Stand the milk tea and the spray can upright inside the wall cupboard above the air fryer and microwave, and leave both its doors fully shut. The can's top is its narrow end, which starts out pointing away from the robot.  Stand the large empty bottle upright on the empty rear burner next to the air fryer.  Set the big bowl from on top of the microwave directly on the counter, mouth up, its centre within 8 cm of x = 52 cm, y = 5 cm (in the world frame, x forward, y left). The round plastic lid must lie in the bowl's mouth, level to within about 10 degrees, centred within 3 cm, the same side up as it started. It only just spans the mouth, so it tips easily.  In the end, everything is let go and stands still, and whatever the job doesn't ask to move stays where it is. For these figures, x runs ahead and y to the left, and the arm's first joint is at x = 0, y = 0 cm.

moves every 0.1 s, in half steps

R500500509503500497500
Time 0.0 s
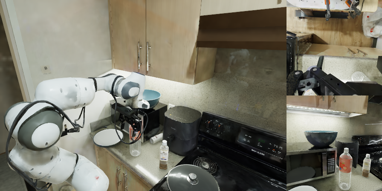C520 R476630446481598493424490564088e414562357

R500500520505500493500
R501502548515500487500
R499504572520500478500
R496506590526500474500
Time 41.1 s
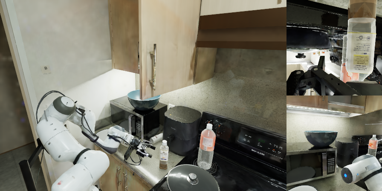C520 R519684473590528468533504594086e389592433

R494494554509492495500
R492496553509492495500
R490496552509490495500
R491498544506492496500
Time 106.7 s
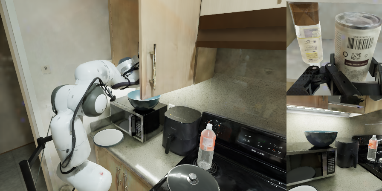C520 R521531537578473557441500580054e438555391

R498508514
R500504509
hold
hold
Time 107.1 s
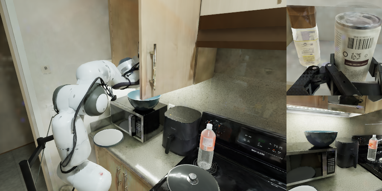C520 R521532539577474558440500580054e438556392

hold
hold
hold
hold
hold
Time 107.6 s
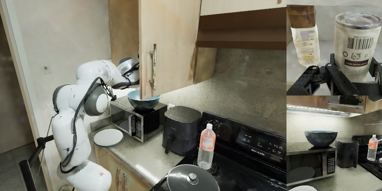C520 R521532539577474558440500580054e438556392

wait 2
R500500496
R503496499
R504492502502500501490
R512488507
R521486516
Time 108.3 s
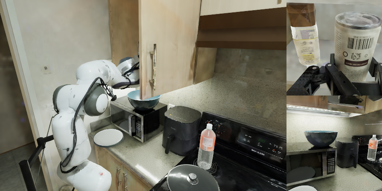C520 R521531539577473558440500580054e439556393

R532492527
R539498537
R542504543
R543504545
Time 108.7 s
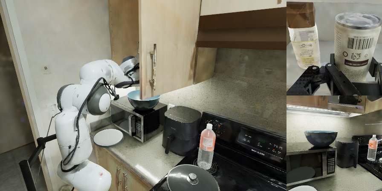C520 R526530542577473558440499580054e441556396

R542502544
R541500542
R539500541
R539500541
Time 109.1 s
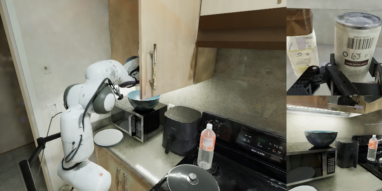C520 R531531546577474558440499580054e444558402

R538500543
R536500542
R526500535
R525500533
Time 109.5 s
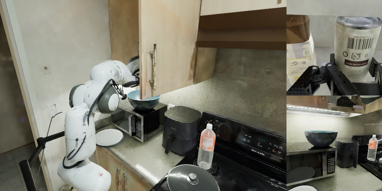C520 R535531550577474558440499580054e447560406

R522500529
R523500528
R518500523
R516502522
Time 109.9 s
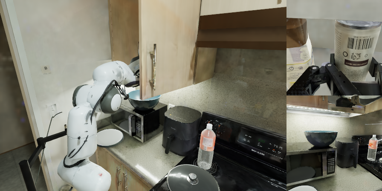C520 R538530552577473558440499580054e449561409

R516504522
R513504521
R510506517
R507506514
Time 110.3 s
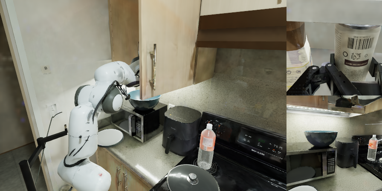C520 R539530553577473558440500580054e450562411

R504506511
R502508510
R502510510
R503514508
R503514508
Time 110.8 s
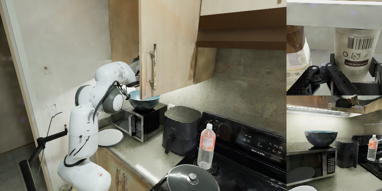C520 R539531554577473558440500580054e451562411

R501512507
R500508504
R500506504
R500506504
R500506504
R500506504
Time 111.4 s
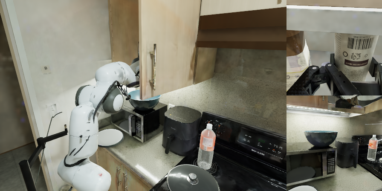C520 R540532554577474558440500580054e451562412

R498504504
hold
hold
hold
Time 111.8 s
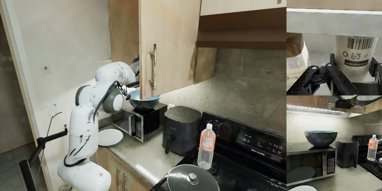C520 R539532555577474558439499580054e451562412

hold
hold
hold
R503500499502500501522
R503500499502500501522
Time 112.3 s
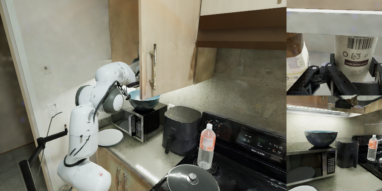C520 R539532555577474558440499580058e451562412

R503500499502500501522
R502502501500500500515
R500504500500500500506
hold
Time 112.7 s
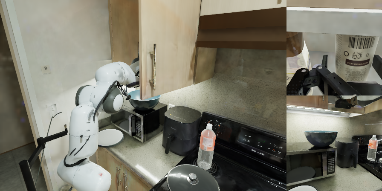C520 R540532555577474558440499580076e451562412

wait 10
R492500494
R484500486
R462500468
R442500448
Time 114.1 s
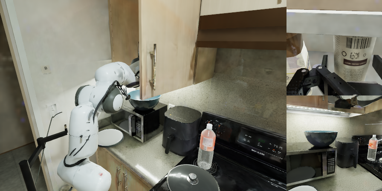C520 R538532554577474558440499580076e450562411

R427502427493502497500
R419504410489502495500
R428508410487504494500
R434514401479506493500
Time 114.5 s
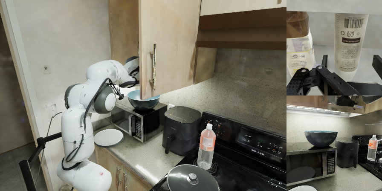C520 R529531546577474559440501580076e444558401

R440520397474508491500
R447522402474508491500
R452524396469510491500
R453528392465510489500
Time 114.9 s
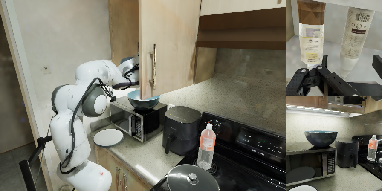C520 R522533535577477559443514581076e437555389

R456528396464510488500
R458528392461510489500
R459528390459510489500
R462528394461508489500
